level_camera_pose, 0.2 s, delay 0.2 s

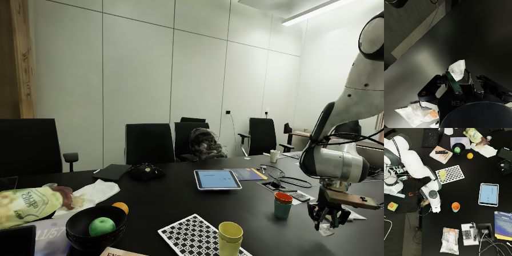R 539 448 662, -1 100 0, -98 -1 21, 48. Camera 511, 1 13 99, 100 -6 0
R635612415499600500402499521048

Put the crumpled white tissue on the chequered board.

R607607417500600500401500515008
